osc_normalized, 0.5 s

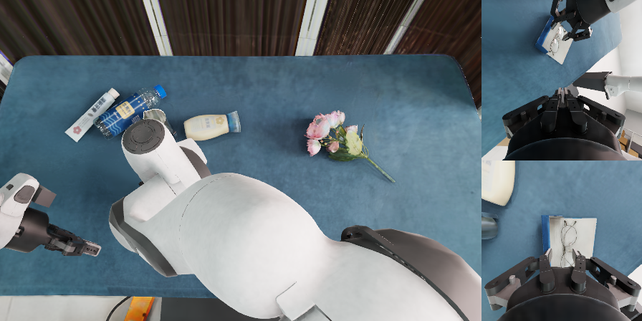R 459 131 60, 2 1 -100, -82 -57 -2, 45. L 313 279 160, -11 -57 -81, -40 -73 56, 6. Camera 205 -29 864, 40 0 -92, 1 -100 0

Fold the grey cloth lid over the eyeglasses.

[0.069, 0.044, -0.177, 0.002, 0.004, 0.002, -0.99, 0.003, -0.201, -0.315, -0.117, 0.113, 0.276, 0.95]
